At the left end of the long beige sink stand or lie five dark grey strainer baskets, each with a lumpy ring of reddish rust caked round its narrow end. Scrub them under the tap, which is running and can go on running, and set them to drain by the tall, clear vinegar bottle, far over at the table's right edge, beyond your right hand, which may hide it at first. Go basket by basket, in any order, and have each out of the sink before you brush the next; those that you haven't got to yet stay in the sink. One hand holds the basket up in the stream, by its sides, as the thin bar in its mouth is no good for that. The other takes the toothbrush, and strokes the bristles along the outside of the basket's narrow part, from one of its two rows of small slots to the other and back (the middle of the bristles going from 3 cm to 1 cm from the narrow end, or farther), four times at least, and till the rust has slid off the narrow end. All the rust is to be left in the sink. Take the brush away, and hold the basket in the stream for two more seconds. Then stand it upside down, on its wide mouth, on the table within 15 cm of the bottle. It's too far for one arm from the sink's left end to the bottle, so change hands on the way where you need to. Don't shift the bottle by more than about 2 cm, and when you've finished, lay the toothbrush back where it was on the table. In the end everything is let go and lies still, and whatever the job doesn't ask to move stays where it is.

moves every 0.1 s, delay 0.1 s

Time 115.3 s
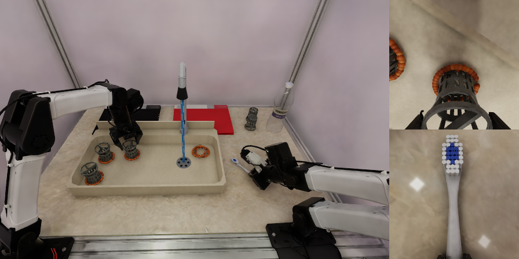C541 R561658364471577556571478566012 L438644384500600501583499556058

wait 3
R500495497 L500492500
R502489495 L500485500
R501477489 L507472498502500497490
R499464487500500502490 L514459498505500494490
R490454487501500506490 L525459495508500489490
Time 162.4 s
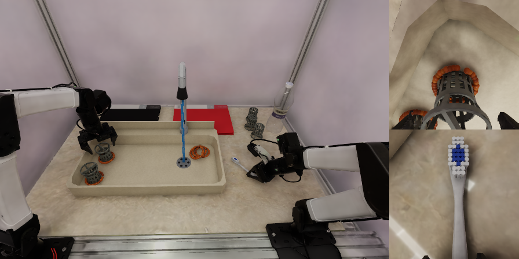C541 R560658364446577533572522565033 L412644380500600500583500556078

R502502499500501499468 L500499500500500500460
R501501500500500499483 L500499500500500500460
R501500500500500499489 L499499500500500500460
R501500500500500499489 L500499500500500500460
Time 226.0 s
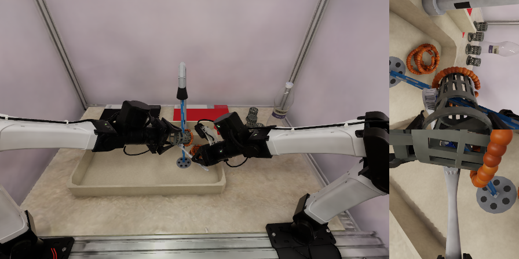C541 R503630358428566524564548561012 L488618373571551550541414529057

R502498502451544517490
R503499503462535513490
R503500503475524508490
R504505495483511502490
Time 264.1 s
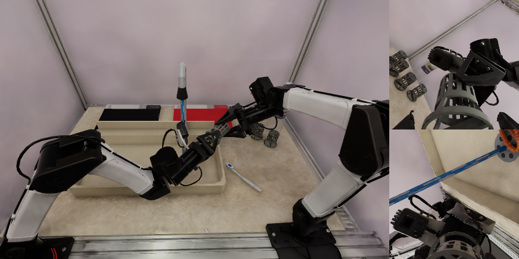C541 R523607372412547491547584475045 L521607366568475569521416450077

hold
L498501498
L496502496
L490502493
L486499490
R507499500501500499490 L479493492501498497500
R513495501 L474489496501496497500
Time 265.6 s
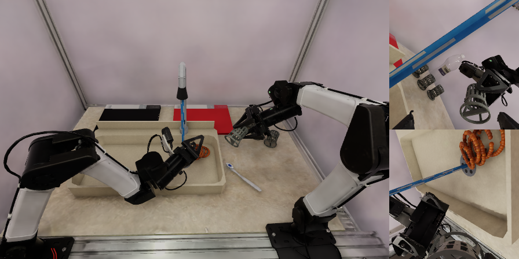C541 R542612374419558500558580486045 L507614368563481575528416454077

R543514502514496485490 L470463523506492492500
R545515503514496485490 L469464523506491492500
R545516503514495485490 L469465523506491493500
R543517502513495486490 L470465522506492493500
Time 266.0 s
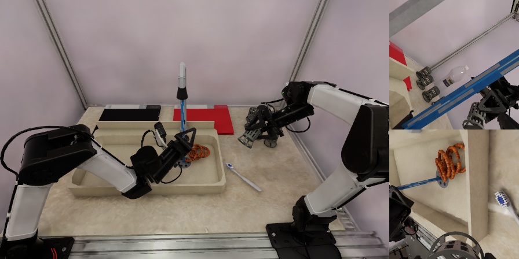C541 R555615377427567509567574498045 L500612375558479579530416455077

R543520503512495485490 L469465522506492493500
R543521504512495485490 L468465523506491493500
R540519505512496485490 L470466521506492493500
R542519510513496485490 L470466521506492494500
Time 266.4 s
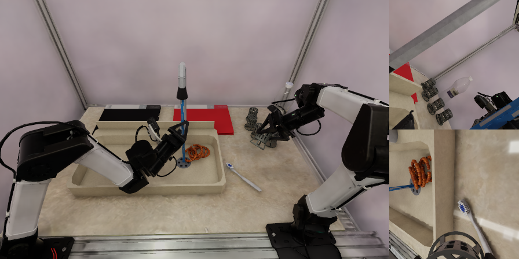C541 R567620380435574517576565508045 L494610381552477582532416457077

R543518513515496485490 L469466521506492494500
R541517514514496485490 L470466520506492494500
R542519516514496485490 L469466520506492494500
R542519519514496484490 L469467520506492494500
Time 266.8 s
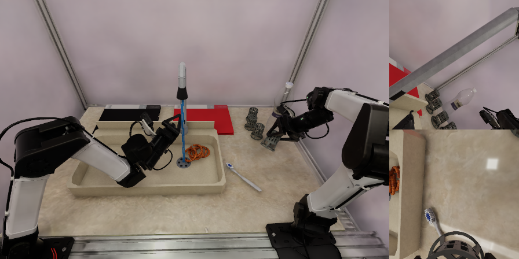C541 R579624383444579526583553516045 L487608388546476585533416458077

R540519519514496485490 L471468519506492494500
R541521522513496485490 L471467519506492494500
R542523524513496485490 L471467519506492494500
R540523524512497486490 L472465518506492494500
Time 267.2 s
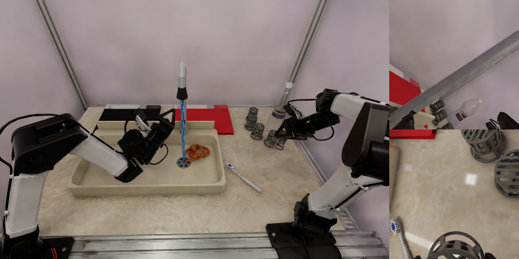C541 R590628388454581537589539525045 L481607393540475588535416460077

R542523525513497485490 L474464517507493494500
R542522526514497485490 L476464515507493494500
R541520527513497485490 L480465513507494494500
R541522528513498485490 L483464511507495494500
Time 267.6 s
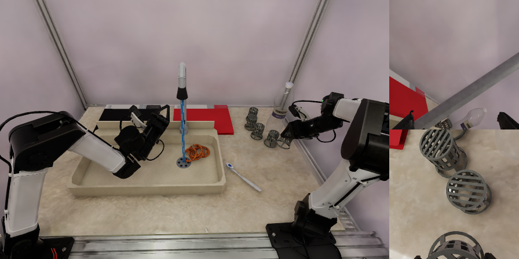C541 R600633395463580547592525530045 L475606398535475590537416462077

R539522529513498485490 L485464509507496494500
R535522526513498486490 L487464508507496494500
R526524523510499488490 L489464506507497494500
R517524519508499490490 L490464505507497494500
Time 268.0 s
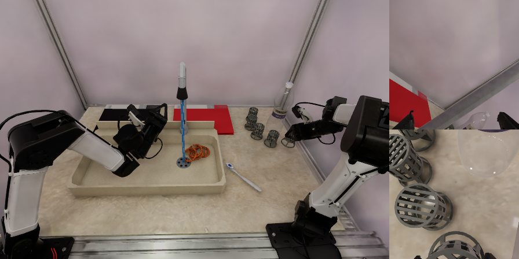C541 R609639402471577556593511534045 L473606400533474591538415462077

R511523516506499492490 L491465504507498494500
R509521513505500494490 L491465504507498494500
R506517511504499495490 L491465504507498494500
R503514509502499496490 L492465503507498494500
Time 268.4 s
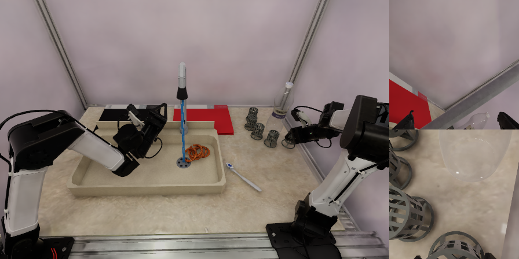C541 R612644405475575561594504534045 L472606400533474591538415462077

R500513507501499497490 L493468502506498495500
R499515505 L496477500505499497500
R498517503 L498490499
R498518503
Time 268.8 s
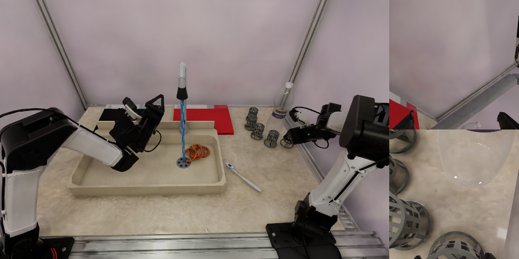C541 R611645407476574562594501535045 L471597401530467589534416458077

R499515502 L500505501
R501512502 L501505501
R502510502 L501505501
R503509502 L501505500
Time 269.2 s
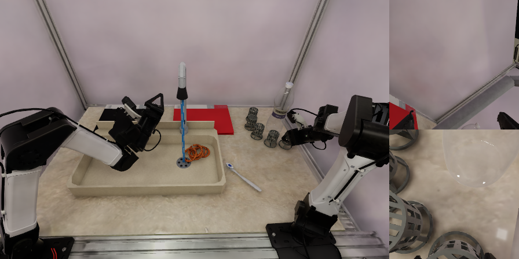C541 R610647407476574562593500536045 L470596401530466589534416457077

R502510501 L501505500
R502510500 L501505500
R501508500 L501505500
R501505500 L501505500
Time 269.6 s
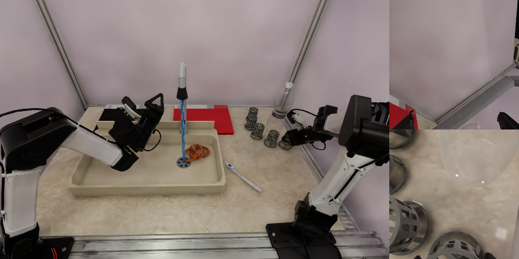C541 R610648408476574562593500536044 L470596401530466589534416457077

R500505499 L501505501
R500505498 L501505501
R500505497 L501505500
R500505497 L501505501
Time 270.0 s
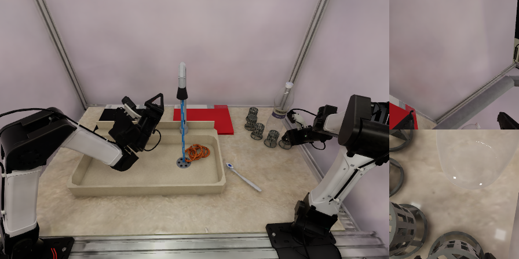C541 R611648409477574563594500535044 L470596401530466589534416457077

R500505497 L501505500
R499505497 L501505500
R499505497 L501503500
R499505497
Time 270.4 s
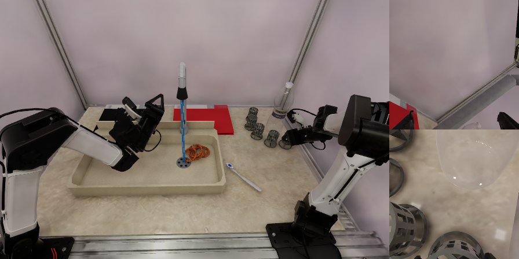C541 R611648409477574563594500535044 L470597401530467589535416457077

R499505497
R499505497
R499505497498500500525
R499505497498500500525
R499505497498500500524
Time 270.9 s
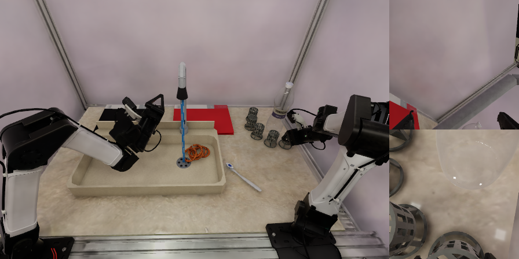C541 R611649408477575563594500535056 L471597401530467589535416457077

R499499498
R499493500
R499492501
R500486500
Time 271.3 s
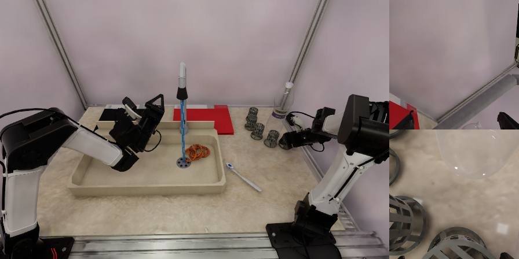C541 R611652407477577560594501534068 L471597401530467589535416457077

R501480498
R503465491
R506451487
R511446476503499499500
R516446469503499499500
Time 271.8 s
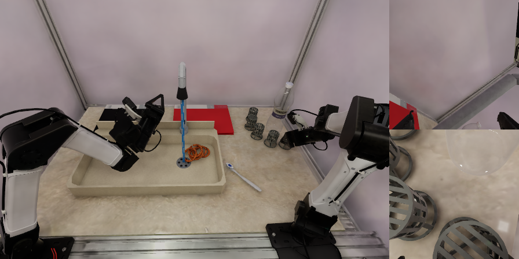C541 R610645403477577559594501534068 L471597401530467589535416457077

R513460460
R506474455501497501500
R499483458501496502500
R488490457500496503500
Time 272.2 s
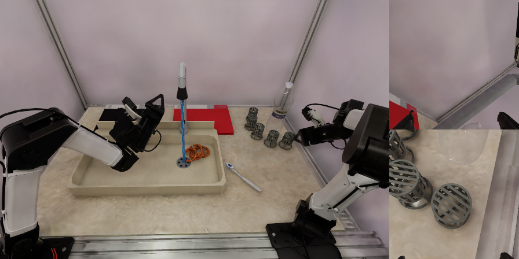C541 R616633393481576562595498532068 L471597401530467589535416457077

R480492457500496503500
R477492461501496503500
R476491467502497502523
R477493475501497503523
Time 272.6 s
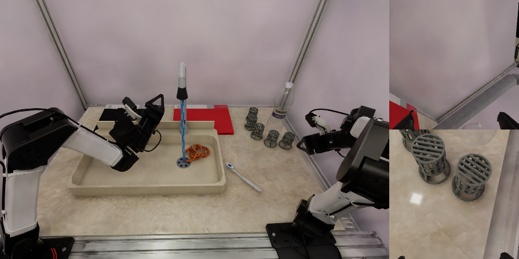C541 R612631380480577561594499533072 L471597401530467589535416457077

R478496481501498503515
R481496485500498503500
R484497488500498503500
R486497491500498503500
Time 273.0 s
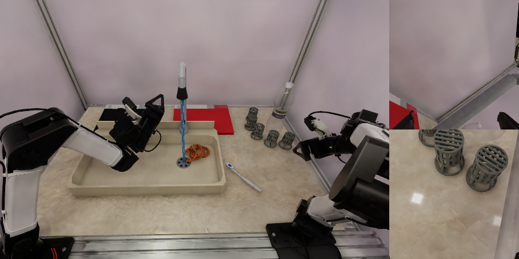C541 R608629374480576561594498534091 L471597401530467589535416457077

R487498492500499503500
R487499493500499503500
R488498493501499503500
R489498494501500503500
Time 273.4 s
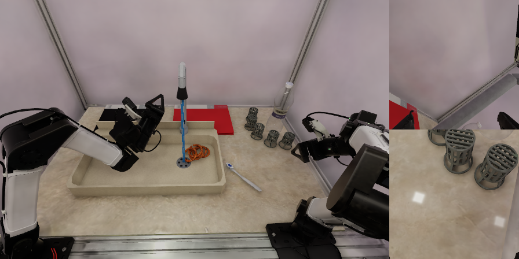C541 R605628371479576561594498535091 L471597401530467589535416457077

R491499495500500503500
R492499497500500503500
R494500499500500503500
R496500499500501503500
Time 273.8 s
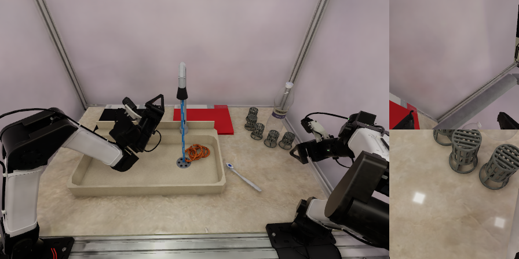C541 R603628370478576561593498535091 L471597401530467589535416457077

R497500499500501503500
R497499500
R498499500
R498499500
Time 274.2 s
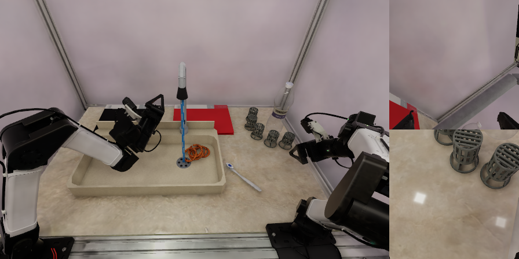C541 R603628370478576561594499535091 L471597401530467589535416457077

R498499500
R498499500
hold
hold
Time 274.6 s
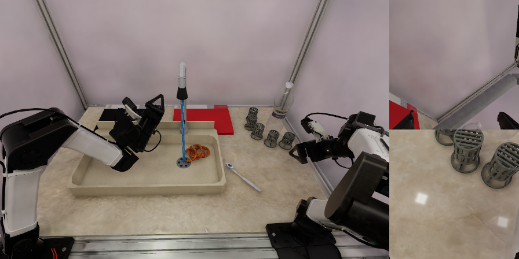C541 R602628370477576561594500534091 L471597401530467589535416457077

hold
hold
hold
hold
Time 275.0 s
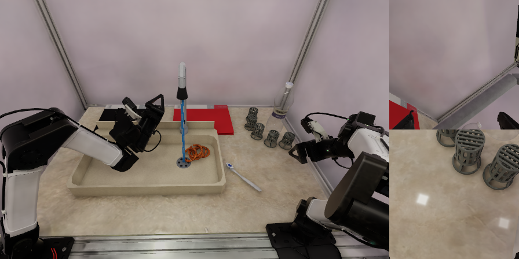C541 R602628370477575562594501535091 L471597401530467589535416457077

hold
hold
hold
hold
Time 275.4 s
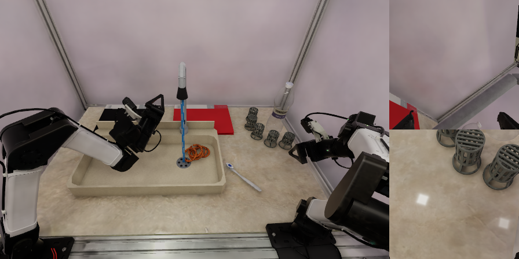C541 R602628370477575562594501535091 L471597401530467589535416457077

hold
hold
hold
hold
